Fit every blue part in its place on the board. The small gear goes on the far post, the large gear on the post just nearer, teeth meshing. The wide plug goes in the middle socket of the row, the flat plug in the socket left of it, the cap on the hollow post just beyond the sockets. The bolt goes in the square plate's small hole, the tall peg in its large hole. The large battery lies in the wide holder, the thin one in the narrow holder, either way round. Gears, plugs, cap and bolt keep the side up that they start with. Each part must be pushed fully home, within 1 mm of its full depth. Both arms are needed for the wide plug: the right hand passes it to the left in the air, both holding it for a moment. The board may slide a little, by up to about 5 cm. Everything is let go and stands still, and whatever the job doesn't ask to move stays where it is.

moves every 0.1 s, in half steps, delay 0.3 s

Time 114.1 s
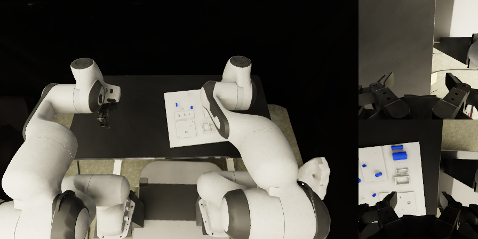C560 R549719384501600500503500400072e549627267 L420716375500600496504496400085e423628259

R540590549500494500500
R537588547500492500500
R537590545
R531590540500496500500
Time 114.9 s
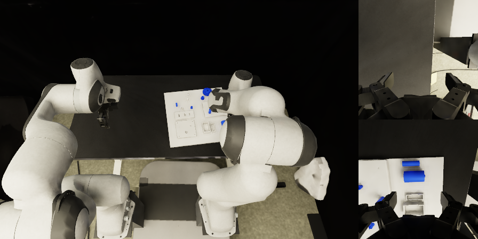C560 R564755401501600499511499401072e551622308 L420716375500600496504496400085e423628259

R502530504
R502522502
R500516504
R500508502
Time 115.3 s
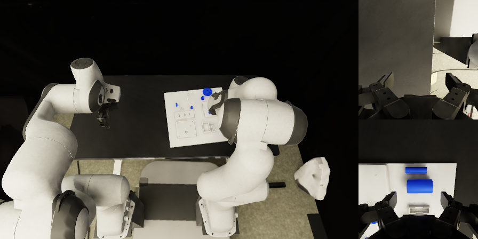C560 R566767404501600500513500401072e551624321 L420716375500600496504496400085e423628259

hold
hold
hold
R498510500
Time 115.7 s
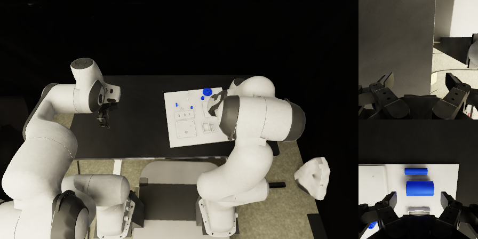C560 R566770405501600500513500401072e551625324 L420716375500600496504496400085e423628259

R496518496500498500500
R496532496
R498538496
R500534500
R500526502
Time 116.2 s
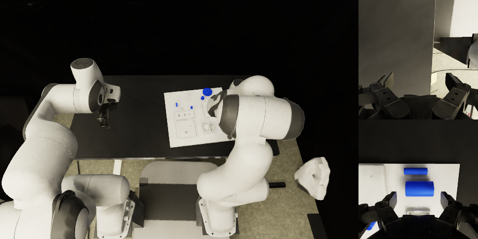C560 R566772404501600500514500401072e551626326 L420716375500600496504496400085e423628259

R500514502
R500510502
R502506500
hold
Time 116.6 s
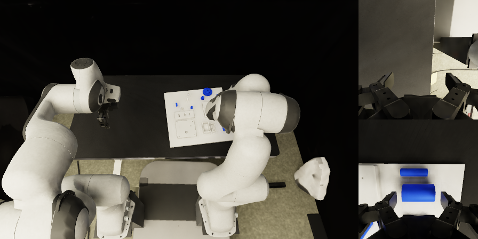C560 R566778404501600500514500401072e551628331 L420716375500600496504496400085e423628259

R500500500500498502460
R500502500500498502460
R500502500498500500460
R500500500498500500460
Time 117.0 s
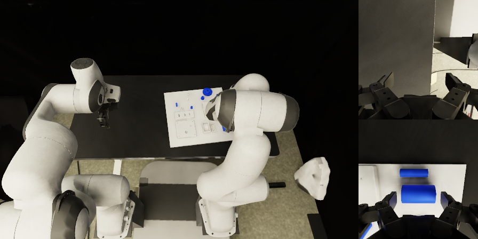C560 R566779404501600500514500401071e551628332 L420716375500600496504496400085e423628259

R500500500500500500460
R500502500500500500460
R500502500500500500460
hold
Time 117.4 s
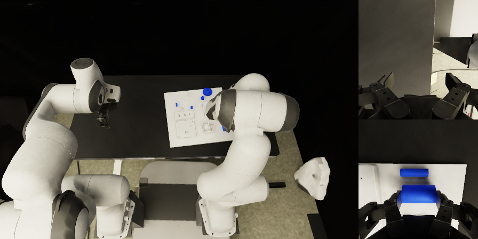C560 R566779404500600500514500401054e551628332 L420716375500600496504496400085e423628259

hold
R500492500
R500482500
R494468500
R486460499
R456462495
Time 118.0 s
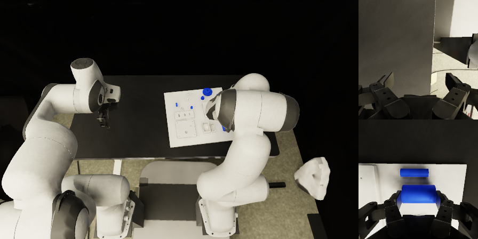C560 R566778404500600500514500401054e551628331 L420716375500600496504496400085e423628259

R434468491
R412476491
R408482491
R424494494
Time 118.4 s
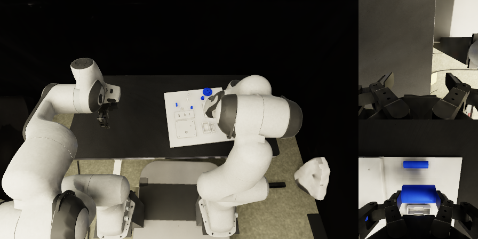C560 R560772404500600500514500401054e550626326 L420716375500600496504496400085e423628259

R438500495
R462508497
R474514498
R490516499
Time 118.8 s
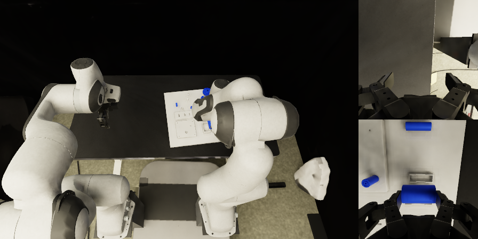C560 R543770402500600499514499401054e547624322 L420716375500600496504496400085e423628259

R498512502
R502504502
hold
hold
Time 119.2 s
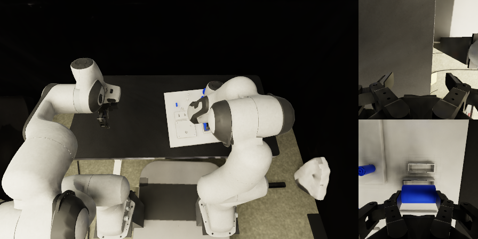C560 R538773402500600499514499401054e545625324 L420716375500600496504496400085e423628259

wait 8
R500502498
R500504500500502500490
R500506500
R500506502
R500506502
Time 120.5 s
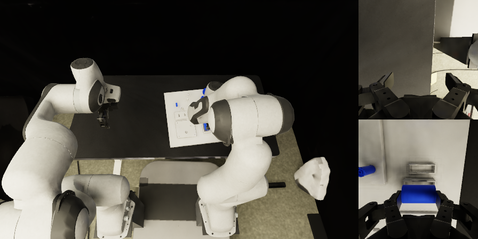C560 R538773402500600500514500401054e545625325 L420716375500600496504496400085e423628259

R500506502
R500508502
R500508502
R500506502
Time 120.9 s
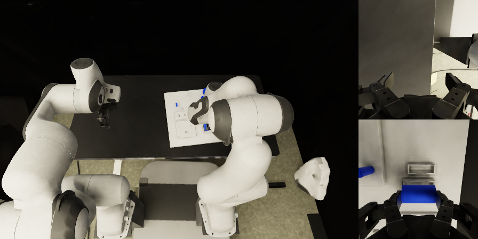C560 R538773402500600500513500401054e545625325 L420716375500600496504496400085e423628259

hold
hold
hold
R498508502
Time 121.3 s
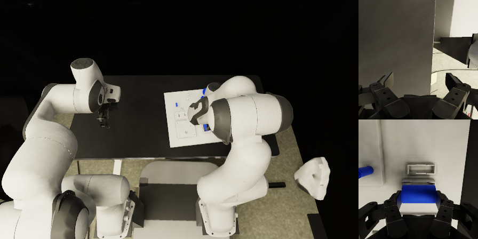C560 R538774402500600500513500401054e545626326 L420716375500600496504496400085e423628259

R498512500
R500514500
R500512500
R500512502
R500514500
R500512500
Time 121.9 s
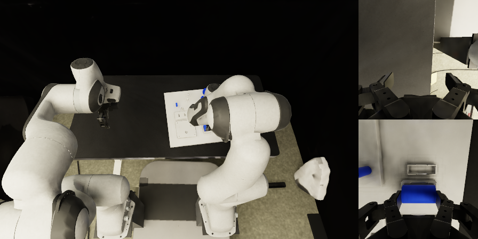C560 R538777402500600500513500401054e545627328 L420716375500600496504496400085e423628259

R500508500
hold
hold
hold
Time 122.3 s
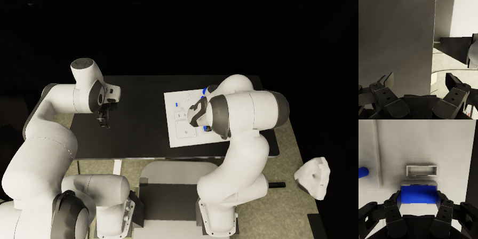C560 R538779402500600500513500401054e545627330 L420716375500600496504496400085e423628259

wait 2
R498502500500500500514
R498500500500500500512
R498500500500500500512
R500500500500500500507
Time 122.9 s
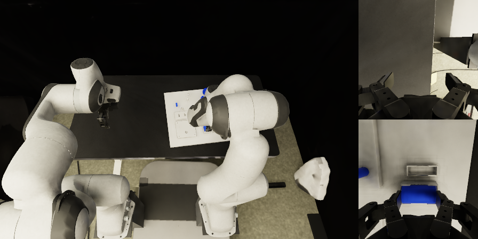C560 R538779402500600500513500401054e545627330 L420716375500600496504496400085e423628259

hold
hold
R500482500
R500466500
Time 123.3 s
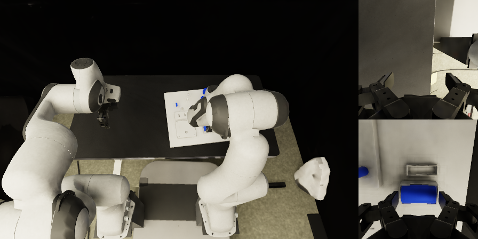C560 R538779402500600500513500401066e545627330 L420716375500600496504496400085e423628259

R526452502500500500495
R552452504500500500495
R588472507
R602488510
R603504514
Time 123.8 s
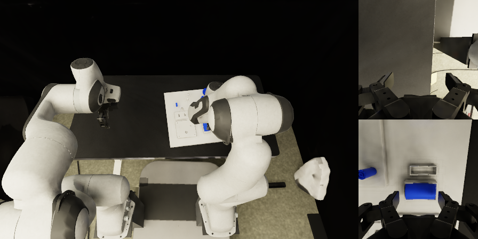C560 R541772403500600500513500401063e546625325 L420716375500600496504496400085e423628259

R599510516
R579520512
R563522511
R538524507
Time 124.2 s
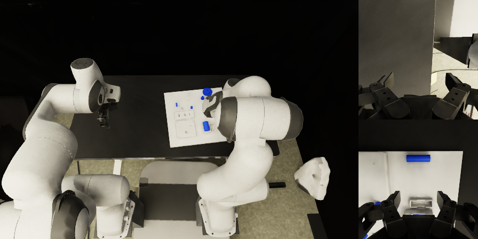C560 R562770405500600500513500401061e550625325 L420716375500600496504496400085e423628259

R524524506
R510518503
R504514502
R502506500
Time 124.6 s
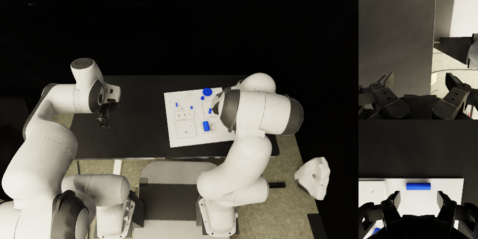C560 R574775407500600500513500401061e553628331 L420716375500600496504496400085e423628259

hold
hold
hold
hold
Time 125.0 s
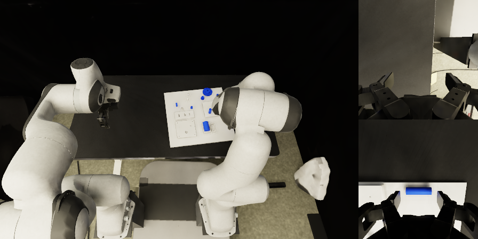C560 R575777407500600500513500401061e554629333 L420716375500600496504496400085e423628259

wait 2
R498506500
R498514500
R500520500
R502522500
R502514502
R500508502
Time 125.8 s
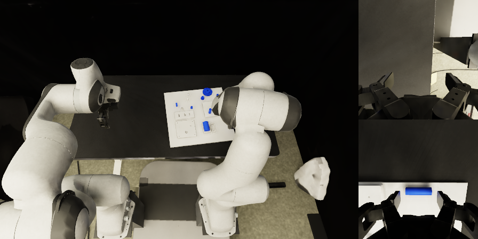C560 R574779407500600500513500401061e554630334 L420716375500600496504496400085e423628259

hold
hold
R500502500500500498460
R500502500500500498460
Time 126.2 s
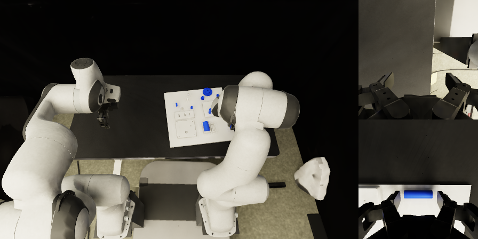C560 R575781407500600500513500401061e554631337 L420716375500600496504496400085e423628259

R500502500500500498460
R500500500500500500460
R500502498498500500460
R500502498498500500460
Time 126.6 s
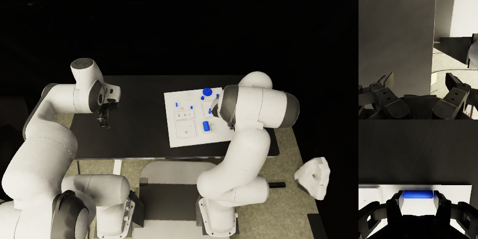C560 R575782407501600500513500401048e554631337 L420716375500600496504496400085e423628259

R500494498498500500460
R500484500
R496466500
R492450499
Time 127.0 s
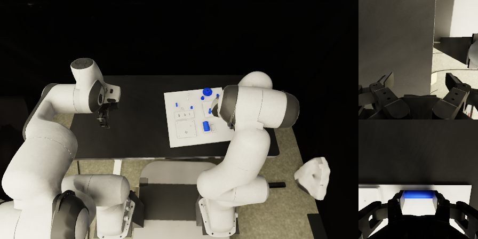C560 R575781407501600500513500401046e554631336 L420716375500600496504496400085e423628259

R465442491
R441442485
R411462481
R399480478
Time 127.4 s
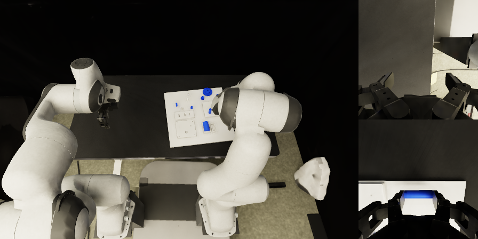C560 R573775407501600500513499401046e553628331 L420716375500600496504496400085e423628259

R415514480502502500490
R435528487
R468534496
R484534501
